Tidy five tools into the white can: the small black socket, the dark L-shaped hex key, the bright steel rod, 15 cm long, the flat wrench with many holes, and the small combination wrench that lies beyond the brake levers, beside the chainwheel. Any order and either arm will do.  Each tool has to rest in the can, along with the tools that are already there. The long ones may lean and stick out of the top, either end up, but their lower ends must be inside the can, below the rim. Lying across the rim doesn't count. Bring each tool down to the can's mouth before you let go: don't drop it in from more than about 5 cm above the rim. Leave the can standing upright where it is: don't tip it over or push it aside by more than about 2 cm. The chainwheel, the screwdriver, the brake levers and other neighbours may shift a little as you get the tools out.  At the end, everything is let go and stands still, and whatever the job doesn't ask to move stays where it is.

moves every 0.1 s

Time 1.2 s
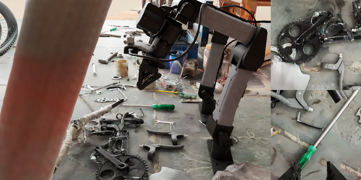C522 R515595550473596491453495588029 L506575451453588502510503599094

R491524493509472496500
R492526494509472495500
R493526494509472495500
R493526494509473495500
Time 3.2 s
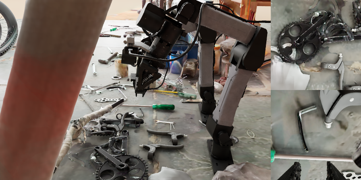C522 R507628544491599509400491498029 L506575451453588502510503599094

R504514500504489497500
R504513500504489497500
R503509500504492497500
R504506499503494497500
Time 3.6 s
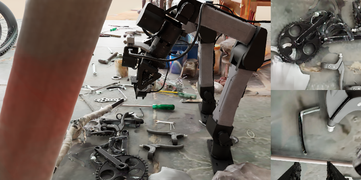C522 R507630545490599511401491491029 L506575451453588502510503599094

R504504499502496497500
R505504499502497496500
R506505499501498496500
R506504499501498496500
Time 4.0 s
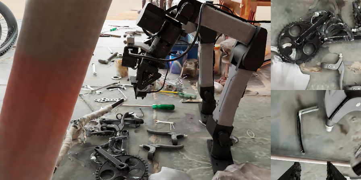C522 R507631545489599511401491489029 L506575451453588502510503599094

R506504500501498496500
R506503500501499497500
R506503500501499497500
R505502500
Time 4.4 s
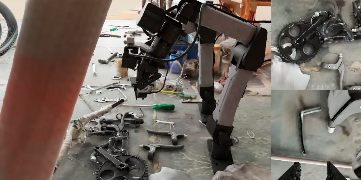C522 R507631545491599512401492488029 L506575451453588502510503599094

R504501500
R503500500
R502500500
hold
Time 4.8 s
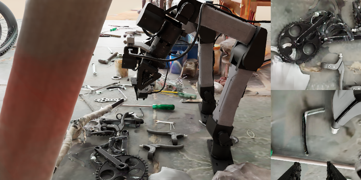C522 R508632545492599512401494487029 L506575451453588502510503599094

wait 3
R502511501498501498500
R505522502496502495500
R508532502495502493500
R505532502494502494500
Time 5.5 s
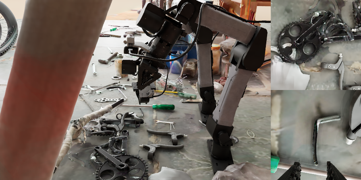C522 R511637545500599512401501487029 L506575451453588502510503599094

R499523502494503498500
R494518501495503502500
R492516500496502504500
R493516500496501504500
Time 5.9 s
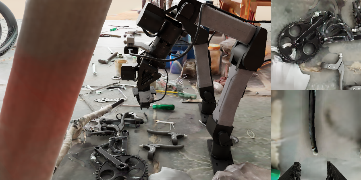C522 R513645545505599510401506488029 L506575451453588502510503599094

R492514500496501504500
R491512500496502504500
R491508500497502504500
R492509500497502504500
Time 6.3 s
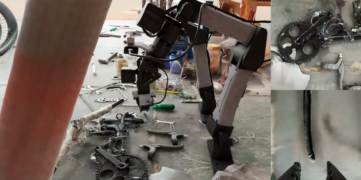C522 R513648545505599510401506488029 L506575451453588502510503599094

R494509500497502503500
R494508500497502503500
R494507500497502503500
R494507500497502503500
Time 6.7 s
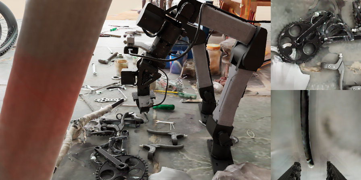C522 R513650545504599510401505488029 L506575451453588502510503599094

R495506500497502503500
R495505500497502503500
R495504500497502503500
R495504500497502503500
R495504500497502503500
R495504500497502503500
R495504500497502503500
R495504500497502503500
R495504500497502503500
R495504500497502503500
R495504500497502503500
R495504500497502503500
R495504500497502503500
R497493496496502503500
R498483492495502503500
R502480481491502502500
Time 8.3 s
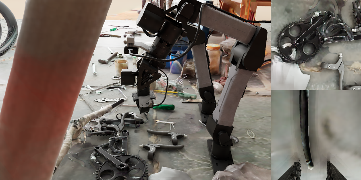C522 R513650545505599509401506488029 L506575451453588502510503599094

R506477471488502502500
R506474463486503503500
R506475461486503503500
R506480469488504502500
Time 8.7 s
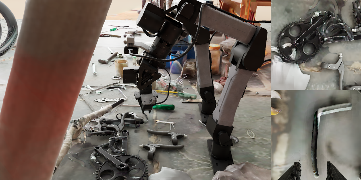C522 R515646537505600501401505486029 L506575451453588502510503599094

R504492480491504501500
R501500487493505502500
R500505491494504502500
R499507492495504503500
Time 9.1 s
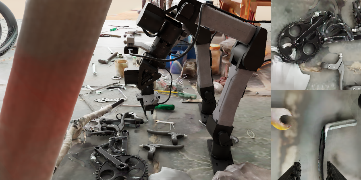C522 R518646534507600497401507487029 L506575451453588502510503599094

R494507492495503504500
R492505493496503504500
R492505493496503504500
R493508493496503503500
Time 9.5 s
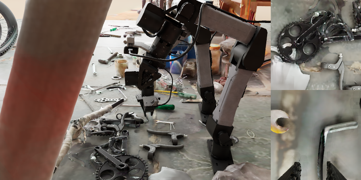C522 R518648534506600497401505488029 L506575451453588502510503599094

R495507493496503503500
R494507493496503503500
R494506493496503503500
R493504493496503503500
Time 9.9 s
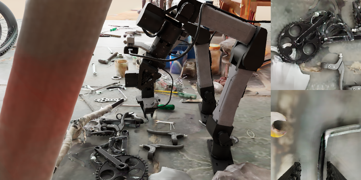C522 R518650534506600497401505488029 L506575451453588502510503599094

R494503493496503502500
R495502493496503502500
R495501493496502502500
R495501493496502502500
R495501493496502502500
R495501493496502502500
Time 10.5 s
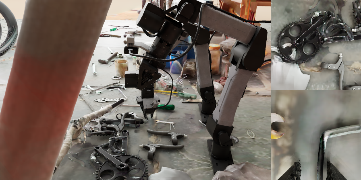C522 R517650534506600497401505489029 L506575451453588502510503599094

R495501494496502502500
R495501494496501502500
R498501498
hold
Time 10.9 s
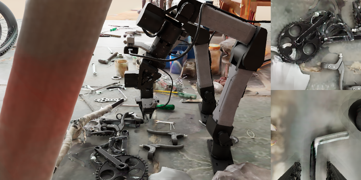C522 R516650532503600493401503490029 L506575451453588502510503599094

R501501502
R501500502
R501501502
R502501502
R502500502
R502500502
R501500501
R501500501
R501502501501500500471
R502503502501500500471
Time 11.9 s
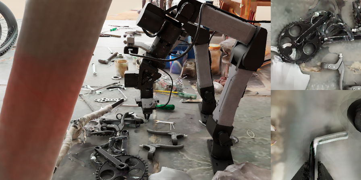C522 R516650532503600492401502490008 L506575451453588502510503599094

R502503502501500499489
R502500502
R502500502
R502500502
R502500502
R502500502
R502500502
R502500502
R502500501
R502500501
R502500501
R502500501
R502500501
R502483503498507500496
R501467504495514500496
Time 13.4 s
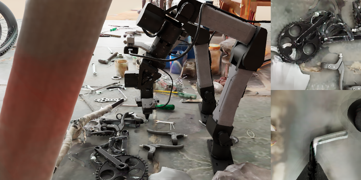C522 R517650532505600492400504492005 L506575451453588502510503599094

R500452506492521501496
R493437508489525505496
R489433509488526509496
R492436510487526509496
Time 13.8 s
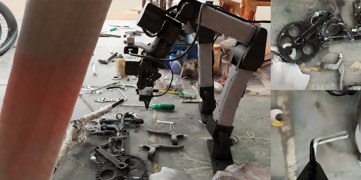C522 R516637537501599486401503514005 L506575451453588502510503599094

R495442513487526508496
R495445515487526509496
R493447519488526512496
R492448521489526514496
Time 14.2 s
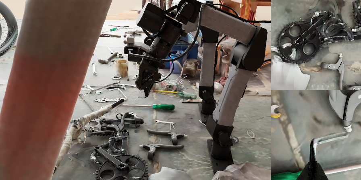C522 R516627543493598479407501537005 L506575451453588502510503599094

R491449524490525515496
R489450526491525516496
R488451529491524517496
R488452530492524518496
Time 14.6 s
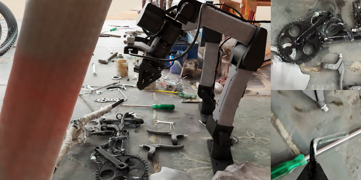C522 R515618555478595476422498563005 L506575451453588502510503599094

R488452532493524519496
R488452532495523519496
R488452534496523519496
R487452536497523520496
